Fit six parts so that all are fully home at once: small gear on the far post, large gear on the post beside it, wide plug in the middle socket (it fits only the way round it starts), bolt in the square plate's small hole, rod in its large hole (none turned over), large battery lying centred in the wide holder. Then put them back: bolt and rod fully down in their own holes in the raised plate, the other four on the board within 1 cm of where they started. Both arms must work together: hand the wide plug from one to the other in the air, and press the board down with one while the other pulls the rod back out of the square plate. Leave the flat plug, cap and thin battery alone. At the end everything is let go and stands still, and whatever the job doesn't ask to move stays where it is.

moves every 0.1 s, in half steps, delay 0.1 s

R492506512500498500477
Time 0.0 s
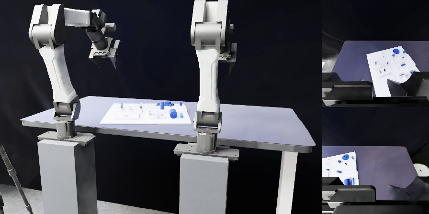C513 R564531556521567571596499472074 L444529588523565572596497472074

R483512525500496500478
R467524546501492501491
R458536564501490501509
R462540563499492501500
R464544564499492501500
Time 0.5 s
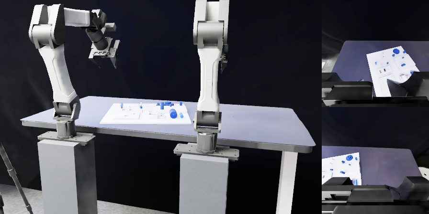C513 R557533564516566574598499479052 L444529588523565572596497472074

R462544566500494500500
R457542572503492500500
R468532557503494500500
R469530558503494500500
R466530564504494501500
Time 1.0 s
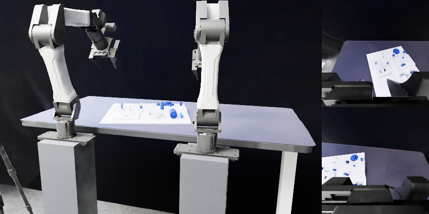C513 R550540574511566575599499486052 L444529588523565572596497472074

R459534576504492501500
R464530561503492500500
R465530560503494500500
R464528564504492501500
R456532576504490501500
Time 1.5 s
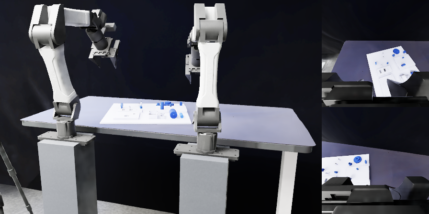C513 R542545585507565576600499492052 L444529588523565572596497472074

R463530559501492501500
R463534556501492501500
R461534559501492501500
R451538572504488501500
R459536557501490501500
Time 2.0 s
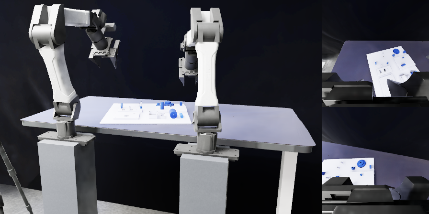C513 R535550598502563578600500498052 L444529588523565572596497472074

R459540555500490500500
R458538559500490500500
R448542572501486501500
R457540553501488501500
R457546550499488501500
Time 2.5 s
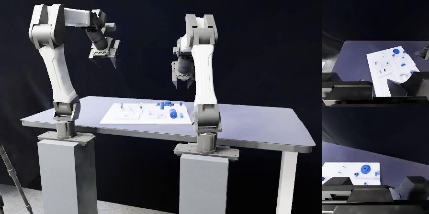C513 R527556610497561579600500503052 L444528588523565572596497472074

R456546555497486500500
R448546569500484500500
R457544548499486499500
R458552538496486499500
R462552536496488499500
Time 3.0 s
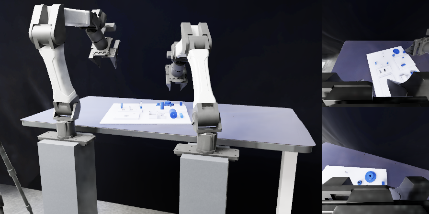C513 R520560620492560580600501509052 L444528588523565572596497472074

R464550543497488497500
R468550530494488497500
R473554518494490497500
R479554511493492499500
R483554507493492499500
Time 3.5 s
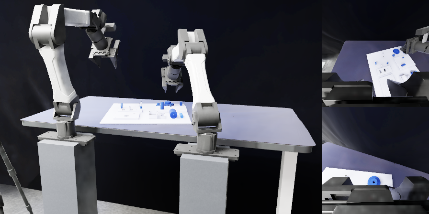C513 R515564627489559580599501513052 L444528588523565572596497472074

R485552508494492497500
R485550508494494497500
R486542506496494499500
R488540505497494497500
R489542503497494497500
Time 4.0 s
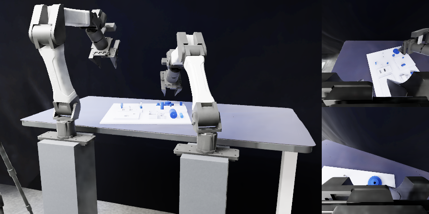C513 R514568628488559580599501514052 L444528588523565572596497472074

R489544503496494499500
R490546499494496497500
R490546496493496499500
R490540496494496497500
R491538498494496497500
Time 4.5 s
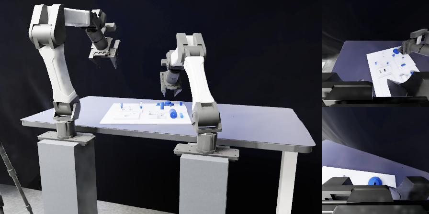C513 R514569629488558580599501514052 L444528588523565572596497472074

R493538496494496497500
R493540496494496497500
R494536495494496497500
R494526495496496499500
R497514494
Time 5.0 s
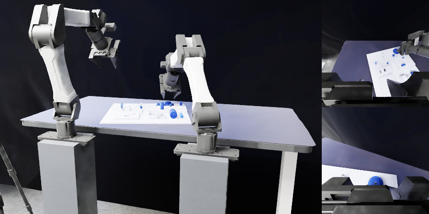C513 R513573629487560579599500516052 L444528588523565572596497472074

R500504497
R501504496
R501504496
R503502497
hold
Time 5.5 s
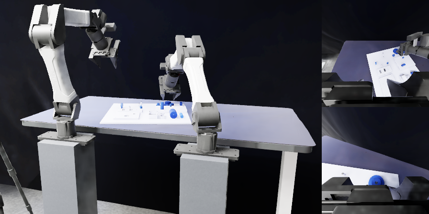C513 R513574628487561578599500517052 L444528588523565572596497472074

R503494500
R503494500
R503494500
R503496500
R501496501
R500496500
R500496500
R500496500
R500496500
R500496500
R500496500
R503502508
R505506515
R504508517
R501512520500502500500
R502520518
R505530518
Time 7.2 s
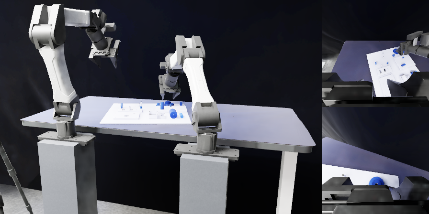C513 R512573631486559580599500517052 L444528588523565572596497472074

R506530514
R506530511
R506530508
R506524508
R507520507
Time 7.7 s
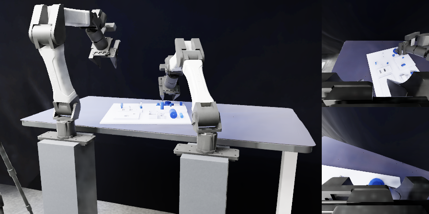C513 R512576632486560579599500517052 L444528588523565572596497472074

R507516507
R507512507
R507512507
R506514508
R506512505
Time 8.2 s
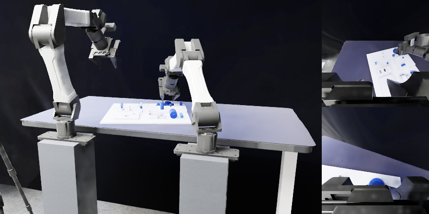C513 R512576632486559579599500517052 L444528588523565572596497472074

R507512501
R507510498
R506504500
hold
hold
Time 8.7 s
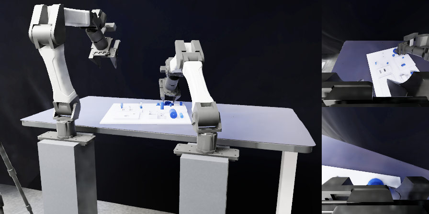C513 R513578633487560579599500516052 L444528588523565572596497472074

hold
hold
R499498499500500500477
R499498499500500500477
R499500499500500500489
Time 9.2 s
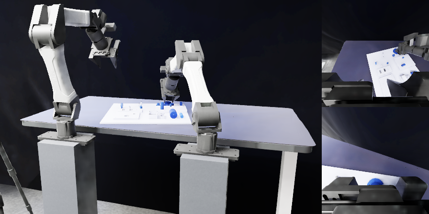C513 R513578633487560579599500516031 L444528588523565572596497472074

hold
hold
hold
R499500499500500500469
R499500499500500500469
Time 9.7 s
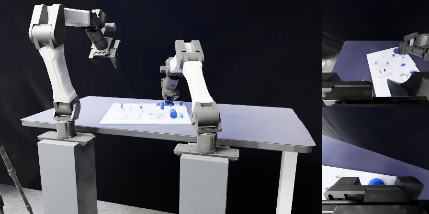C513 R513578633487560579599501516030 L444528588523565572596497472074

R499500499500500500471
R499500499500500500471
R499500499500500500471
R499488499
R496476499
R496444499
R496414499
R468408493506494503490
R441414487511488502490
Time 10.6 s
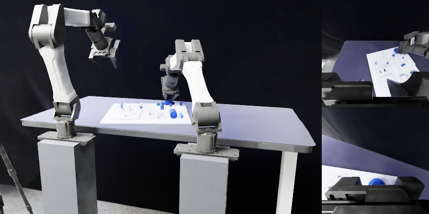C513 R513573633487562578599501516029 L444528588523565572596497472074

R430432480511486502490
R409442475513484504490
R401446475517482505490
R408446482522484506490
R412440488525484509490
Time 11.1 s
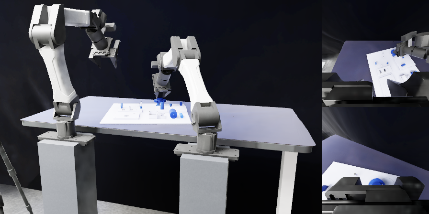C513 R498573627479561576597500526029 L444528588523565572596497472074

R411432495527484509490
R416432494526486510490
R419438494525486509490
R430442497522488509490
R443442500522490509490
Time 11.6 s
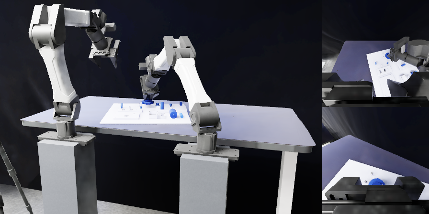C513 R483573623471556577594500535029 L444528588523565572596497472074

R458442502522494509490
R472454504517496508490
R478460504516496506490
R481460507516498506490
R482466505513498506490
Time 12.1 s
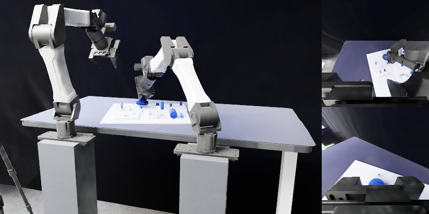C513 R478573623468552579593500538029 L444528588523565572596497472074

R483472504512498505490
R483476504512498505490
R483482504510498504490
R485482502509498505490
R487480502507498504490
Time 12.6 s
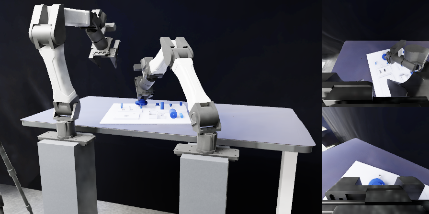C513 R477573623467550580592500538029 L444528588523565572596497472074

R489482501507498504490
R489484501506498503490
R489484501506498503490
R490482502506500503490
R490482502506500503490
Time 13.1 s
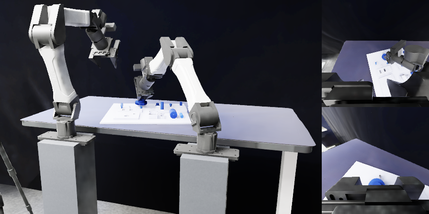C513 R477573623467549580592500538029 L444528588523565572596497472074

R493484502
R497486500
R500486500
R501486501
R501484501
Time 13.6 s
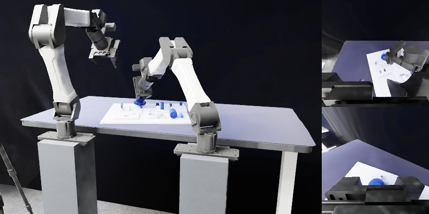C513 R476573623466549580592500539029 L444528588523565572596497472074

R501484501
R501484501
R501486501
R501492501
hold
R501504501
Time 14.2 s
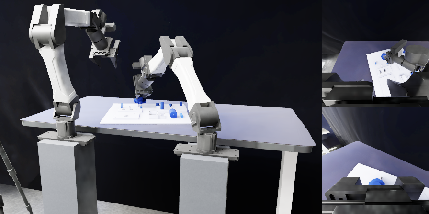C513 R475571623466547581592500539029 L444528588523565572596497472074

R501504501
R501504501
R501504501
R501504501
R500504500
R500504500
R500504500
hold
R500508500
R503512500
R503516500
R503518500
R500522500
R501526499
R500532497
R501536496
R501540496
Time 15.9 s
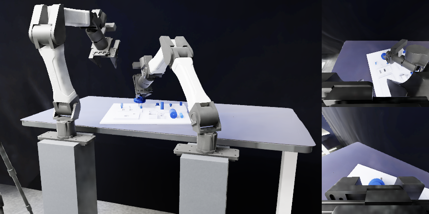C513 R475571624465546582592500539029 L444528588523565572596497472074

R501540496
R500540497
R501538496
R500538497
R499540499
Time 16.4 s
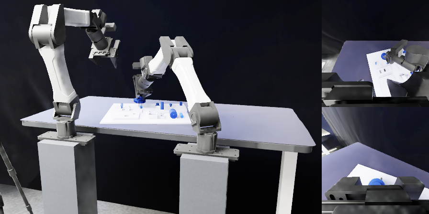C513 R475571624465545582592500539029 L444528588523565572596497472074

R497542500
R499540501
R499536504
R497530506
R495522509
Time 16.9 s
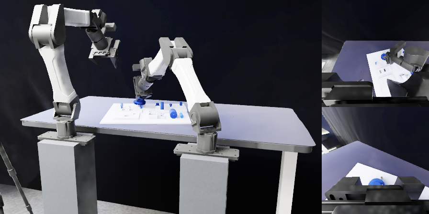C513 R475573624466547582592500539029 L444528588523565572596497472074

R493518510
R496520507
R499520504
R500522503
R499522501
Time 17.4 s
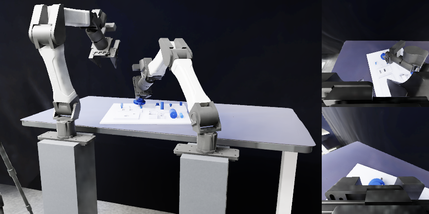C513 R475573625465546582592500539029 L444528588523565572596497472074

R497522503
R499522501
R501520499
R503520497
R501518496
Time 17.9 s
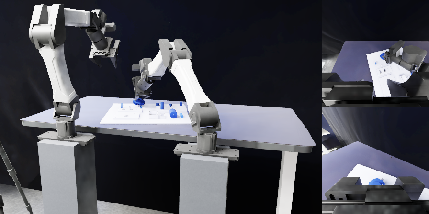C513 R474573625465546582592501539029 L444528588523565572596497472074

R503518497
R501510499
R500500500499500499490
R499490501
R497480503
R501480499
R504478493
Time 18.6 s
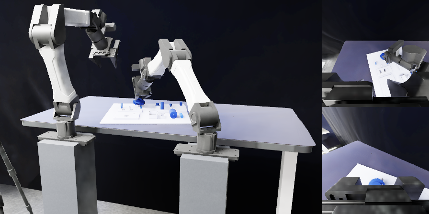C513 R474573626465547581592501539029 L444528588523565572596497472074

R507478493
R508480488
R510480482501502501490
R509478484
R506472487
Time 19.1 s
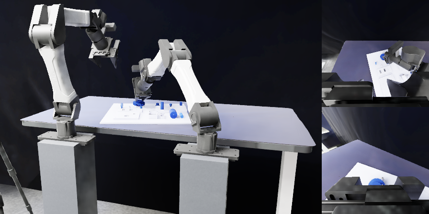C513 R474575625465547581592501539029 L444528588523565572596497472074

R508468485
R509468487
R509468487
R509468487
R508468485
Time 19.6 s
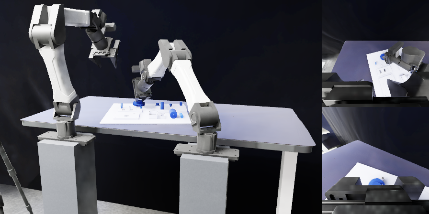C513 R474575625465546581592501539029 L444528588523565572596497472074

R508472488
R507476490
R503484497
R497488503
R496490507
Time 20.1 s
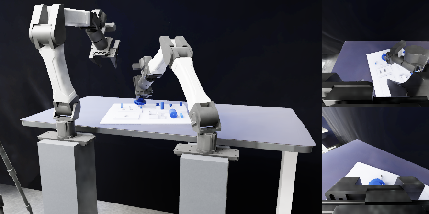C513 R476573622467549580592501538029 L444528588523565572596497472074

R496488507
R496488507
R493488507
R493488507
R496488507
R497490506
R499494504
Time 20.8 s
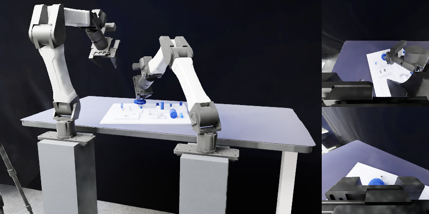C513 R476572623466548581592501538029 L444528588523565572596497472074

R497496503
hold
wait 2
R500500500503500500490
R499498499506500503490
R499500499512500505490
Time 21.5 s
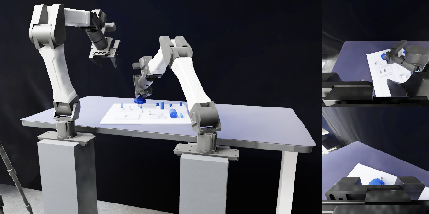C513 R475571624466546582592501538029 L444528588523565572596497472074

R497502494514500505490
R497498497516500506490
R494490500517500508490
R496482504516500506490
R494480503514500505490
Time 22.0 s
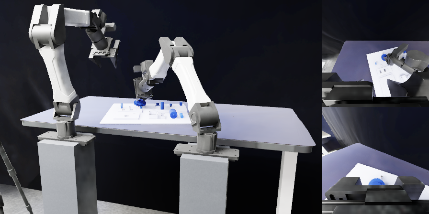C513 R476574622465539585592501538029 L444528588523565572596497472074

R496480502512500505490
R497486500509500502490
R499492499
R499496499
R498500496
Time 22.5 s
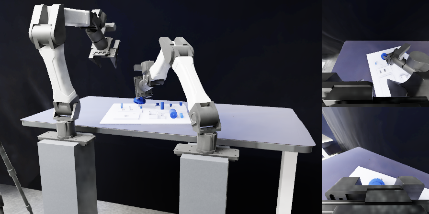C513 R475571623464534587592501538029 L444528588523565572596497472074

R498502496
R498502496
hold
hold
hold
